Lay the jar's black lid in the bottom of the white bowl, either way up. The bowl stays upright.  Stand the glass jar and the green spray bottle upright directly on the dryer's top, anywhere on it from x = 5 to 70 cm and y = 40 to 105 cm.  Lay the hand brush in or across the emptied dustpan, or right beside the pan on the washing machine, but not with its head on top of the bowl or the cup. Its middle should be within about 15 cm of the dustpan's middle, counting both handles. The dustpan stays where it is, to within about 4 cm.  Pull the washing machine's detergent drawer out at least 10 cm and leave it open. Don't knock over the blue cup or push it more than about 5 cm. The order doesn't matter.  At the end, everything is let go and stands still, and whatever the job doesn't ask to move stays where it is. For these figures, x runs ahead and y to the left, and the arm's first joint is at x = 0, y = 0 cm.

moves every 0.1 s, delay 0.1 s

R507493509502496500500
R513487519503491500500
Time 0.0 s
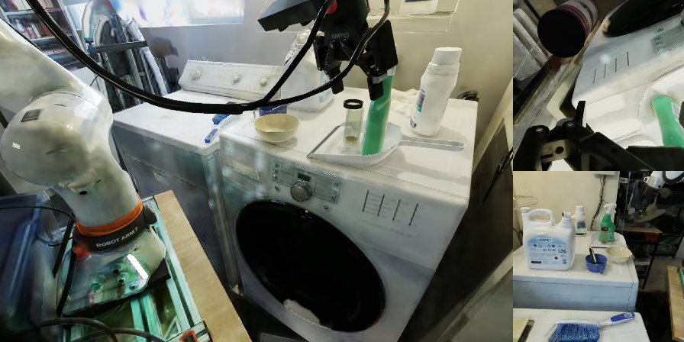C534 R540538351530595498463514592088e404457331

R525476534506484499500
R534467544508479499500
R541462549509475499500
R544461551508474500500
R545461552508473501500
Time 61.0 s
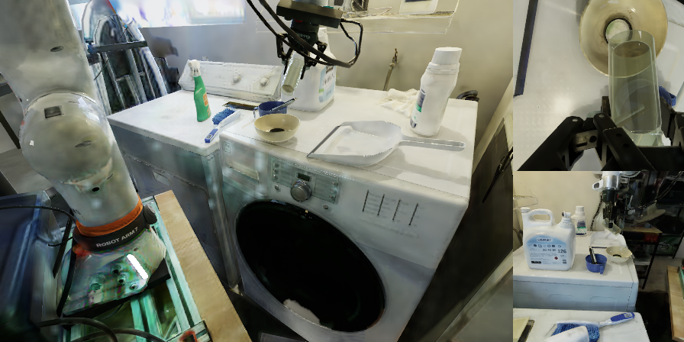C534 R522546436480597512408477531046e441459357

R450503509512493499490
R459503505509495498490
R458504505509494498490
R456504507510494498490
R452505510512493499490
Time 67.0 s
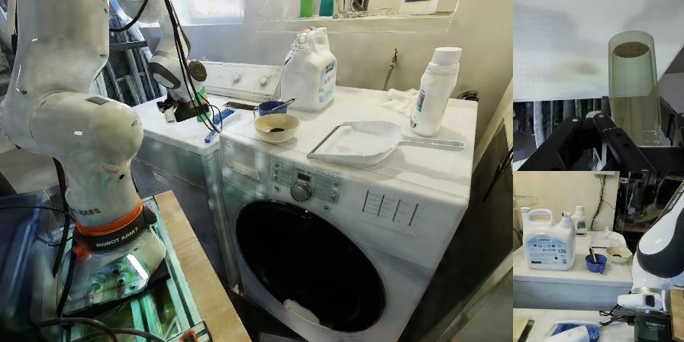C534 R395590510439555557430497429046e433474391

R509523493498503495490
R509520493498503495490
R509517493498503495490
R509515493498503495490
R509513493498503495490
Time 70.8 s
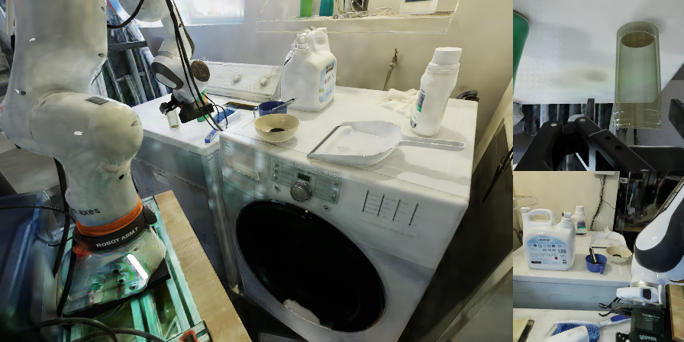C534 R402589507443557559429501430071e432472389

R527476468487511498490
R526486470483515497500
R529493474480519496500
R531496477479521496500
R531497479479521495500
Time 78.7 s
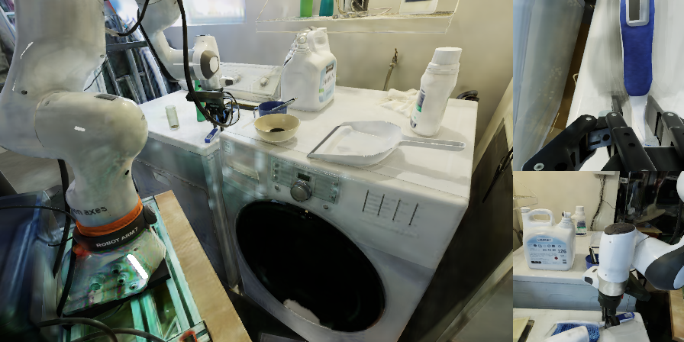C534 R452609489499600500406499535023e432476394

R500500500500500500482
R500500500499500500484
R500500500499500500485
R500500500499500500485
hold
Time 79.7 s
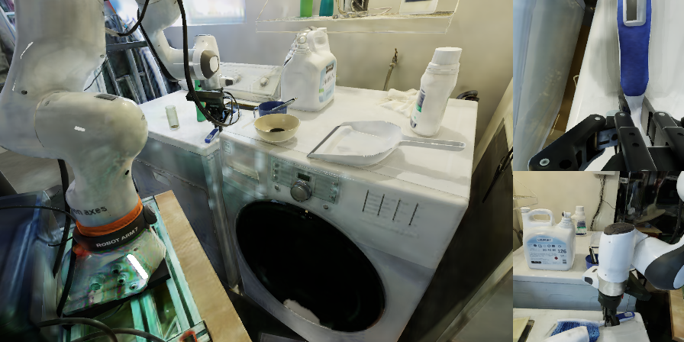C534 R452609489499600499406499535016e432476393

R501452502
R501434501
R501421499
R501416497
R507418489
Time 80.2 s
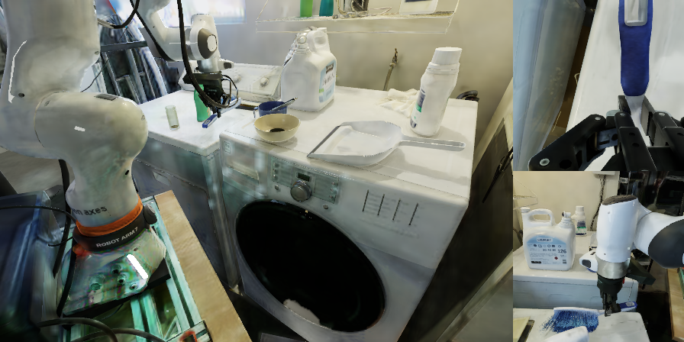C534 R452591490499600498407499536016e431471387

R512422482
R523433469501501499490
R531442459501501498490
R534460455501501498490
R533476452500501498490
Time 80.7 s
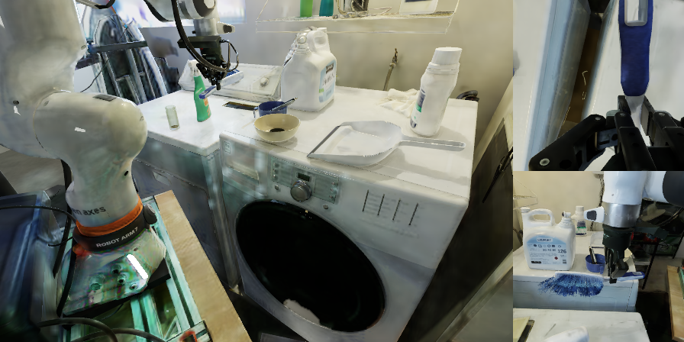C534 R459563483499600499408500539016e429462373

R530487453
R521494463500499499490
R521497464501499499490
R523498463
R527499458501499498490
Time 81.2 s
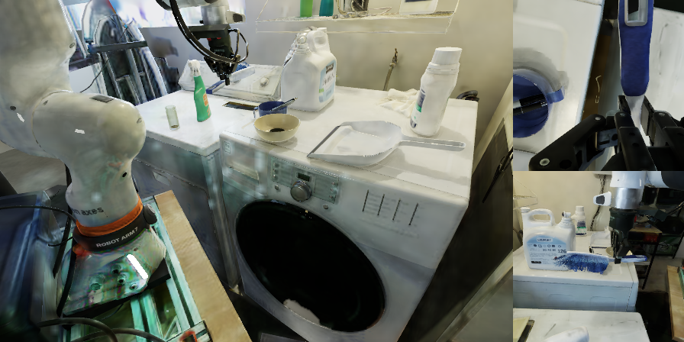C534 R469557469500600497410501543016e429459362

R522499465
R523498465502499499490
R523498464502499499490
R527498461
R523498468502498498490
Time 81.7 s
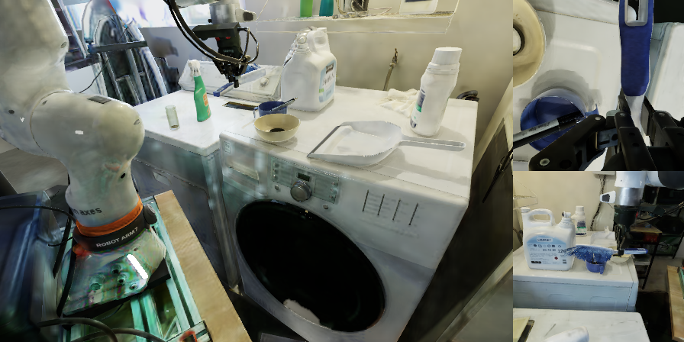C534 R478557457501600496412503547016e428457354

R524498467502498498490
R525498467502499498490
R529499463502499498490
R524499470502498498490
R525499469502498498490
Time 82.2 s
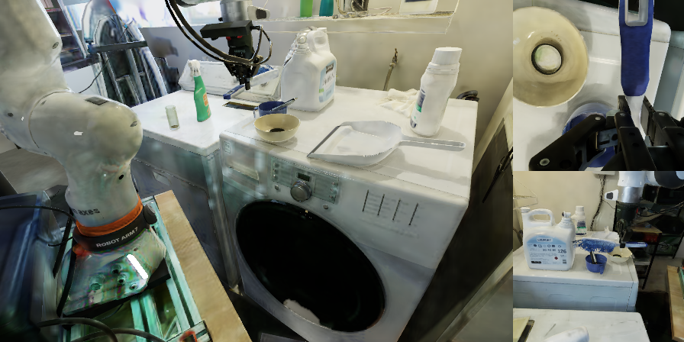C534 R488556444502600495413504550016e428456348

R526499469502498498490
R531500466502499498490
R525500473503498499490
R527500473503498499490
R529500473503498498490
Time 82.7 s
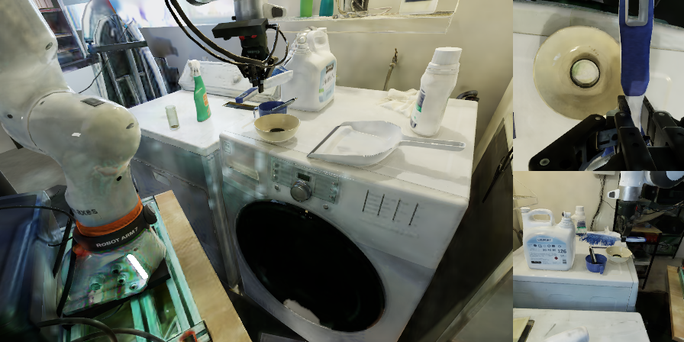C534 R498555433502600494415505552016e427456344

R534500470502499498490
R528500476502498498490
R530501476502498498490
R532501476502498497490
R537500474502499497490
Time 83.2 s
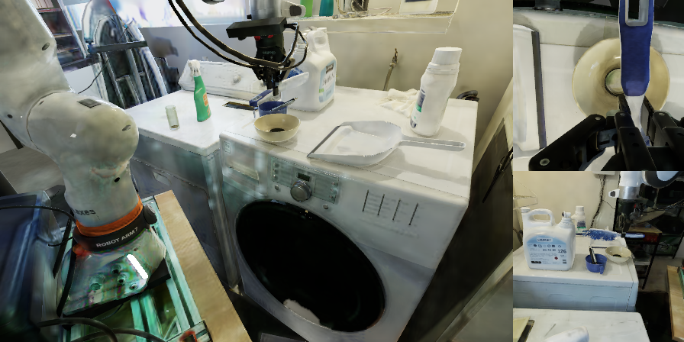C534 R508555423502600494417505555016e428456342

R532500480503498497490
R535500481502498497490
R539500482502499497490
R545501480502499497490
R540501485501498497490
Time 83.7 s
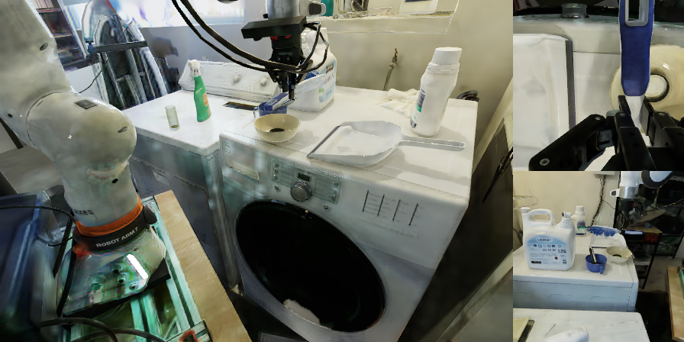C534 R519555413503600494419506558015e429456341

R543502485501498497490
R545503486501499497490
R550503484501499497490
R543503488501498497490
R544503487501499497490
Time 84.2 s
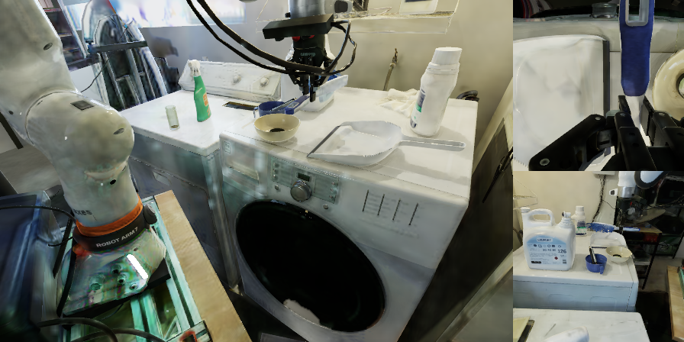C534 R532555404504600493421507560015e432456344

R546503487501499498490
R550502485501499498490
R543503489502499498490
R543507490502499498490
R544511489502499498490
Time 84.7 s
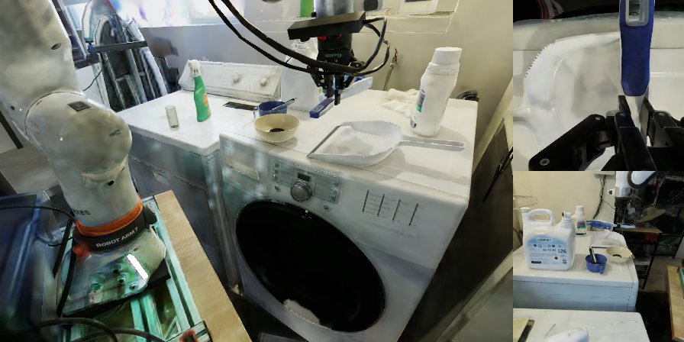C534 R545555397505599491423510563015e438458349

R547513488502500498490
R543525489502499498490
R537534493502498498490
R527531499502497498490
R519531502503497498490
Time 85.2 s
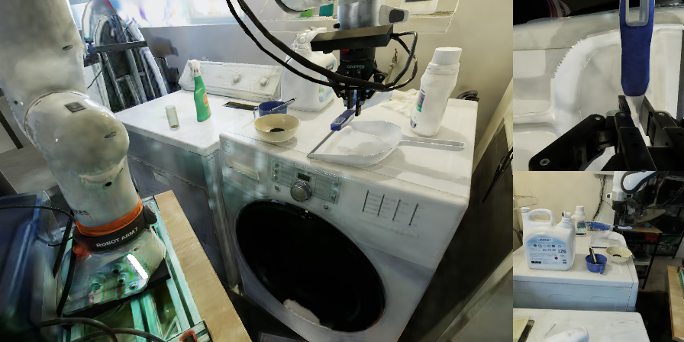C534 R555562391506599491424510565015e444460354

R514527504503497498490
R512525504503497498490
R509521503503497498490
R508519503503497498490
R507517502504497498490
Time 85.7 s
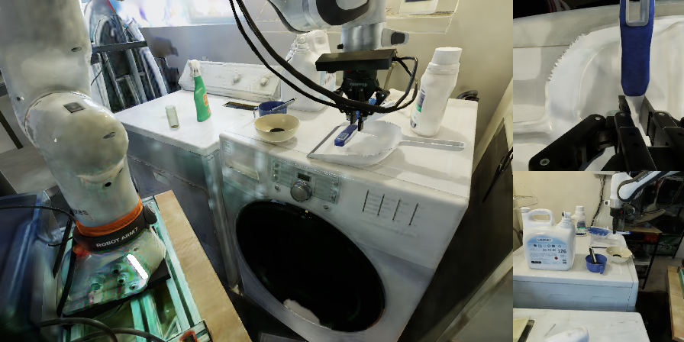C534 R558571391506599490424511564015e449462359

R506515502504497498490
R506513502504497498490
R506512502503497498490
R505512502503497498490
R505513502504497498490
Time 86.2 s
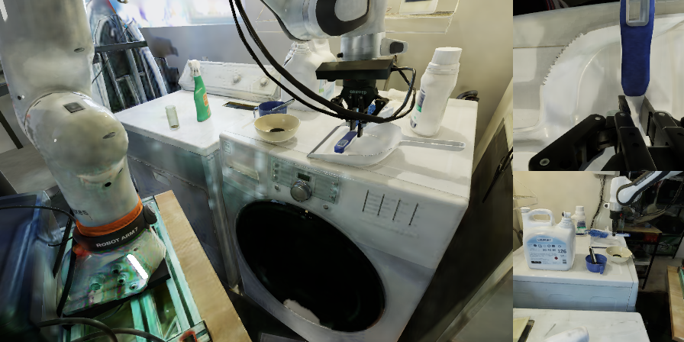C534 R558575391505599490424511564016e450463360

R505513503504497498490
R505510503504497498490
R505507502503497498490
R505505503503497498490
R505504503503497498490
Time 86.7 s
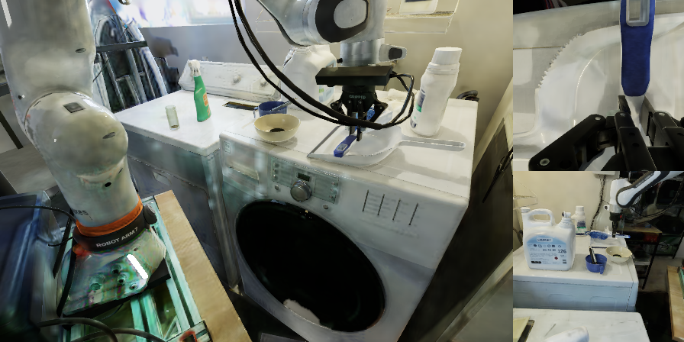C534 R558577391505599490424511564016e451464361

R506504503504497498490
R505504503504497498490
R504504502503498498490
R502503501
hold
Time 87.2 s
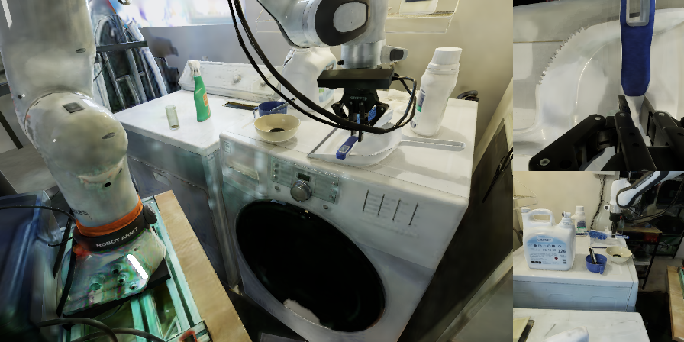C534 R560578391507599493423510563016e451464361

hold
hold
hold
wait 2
R499499499500500500527
R499499499500500500527
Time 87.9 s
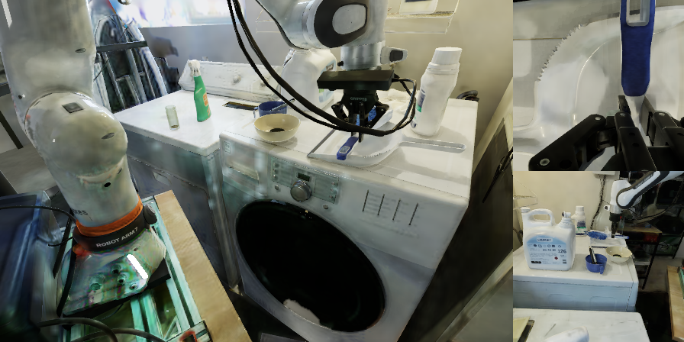C534 R560578392508599493423510563016e451464361

R499499499500500500526
R499499499500500500517
R499499500500500500508
hold
hold
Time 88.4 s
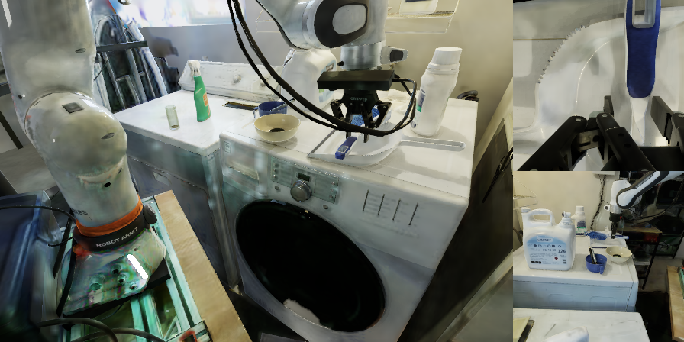C534 R560578392508599493423510563042e451464360

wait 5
R500486500499500501500
R500473499499500502500
R496452501497500504460
R492436502496500505460
R481445508495499505461
R471461513495500504471
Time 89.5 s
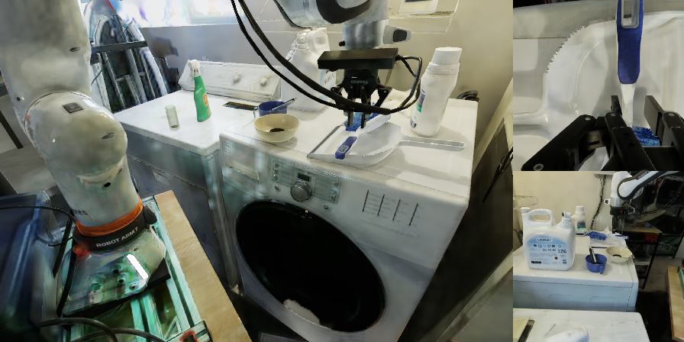C534 R558566393505600494422507562025e448462357

R462479516494501504481
R469491512494502503490
R466498511494502503500
R463500510494503503500
R458500512494503503500
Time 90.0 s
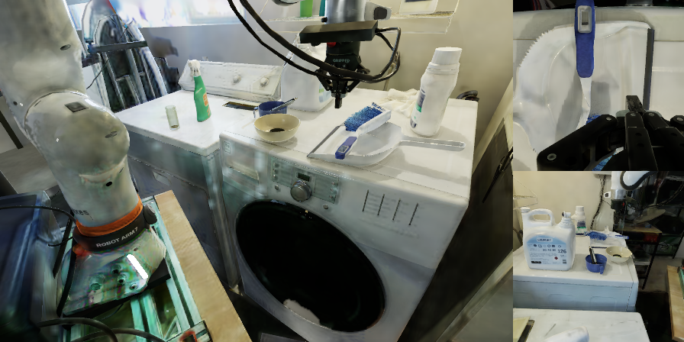C534 R546559400500600492420505560001e442459354

R465499509495503502500
R464498509495503501500
R462498509495503501500
R457499511495503502500
R465499509495503502500
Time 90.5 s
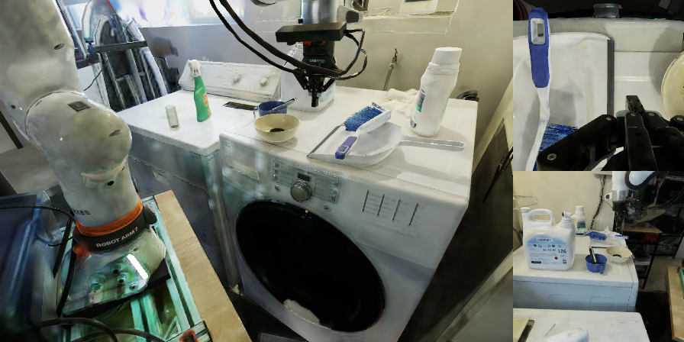C534 R532559407497599490420503560001e437458351

R464499509495502501500
R463499509495503501500
R459499512495503502500
R466498508495503501500
R466498509495503501500
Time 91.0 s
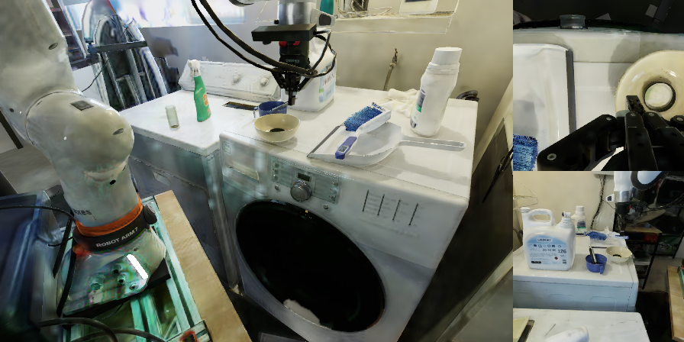C534 R518559413494599488420502559001e433457348

R464498510495503501500
R459499513495503502500
R466499510495503502500
R465499512496503502500
R463499513496503502500
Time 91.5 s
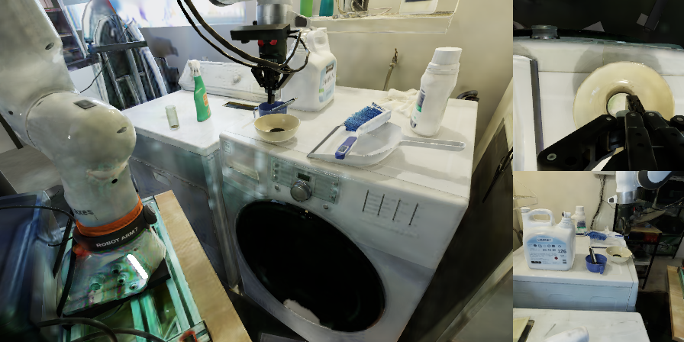C534 R505559419492599485419502559001e430456347

R458499516496503503500
R464498513497504503500
R463499514497504503500
R462500514497504503500
R457501516496504503500
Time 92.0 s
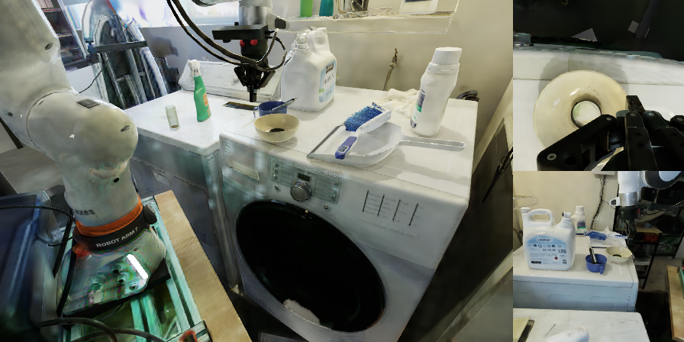C534 R492559425489598483419501558001e428456346

R464501513496504503500
R465507513496504503500
R465513513496504503500
R466516513496504503500
R472527512497504503500
